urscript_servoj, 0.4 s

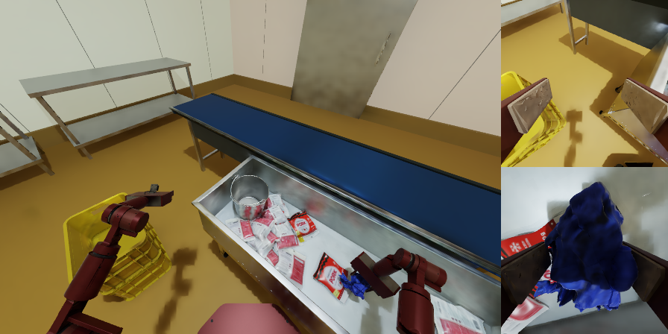R joints 107 -90 -53 -81 -7 91 23, 312 -483 89, 0 0 -100, -86 -50 0, 63. L joints 58 88 -74 -89 6 66 -18, 600 409 321, 76 1 -64, 1 -100 -1, 74. Base. Camera 129 0 932, 73 0 -68, 0 -100 0
servoj([1.8718, -1.5621, -0.9203, -1.4158, -0.1188, 1.5830, 0.4000]) # right
rq_move(39) # right
servoj([1.0158, 1.5403, -1.2938, -1.5511, 0.1061, 1.1486, -0.3147]) # left
rq_move(0) # left
set_base([0.000, 0.000, 0.0000])

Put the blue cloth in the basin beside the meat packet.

servoj([1.8542, -1.5320, -0.8939, -1.4159, -0.0890, 1.5844, 0.3690]) # right
rq_move(40) # right
set_base([0.000, 0.000, -0.0005])
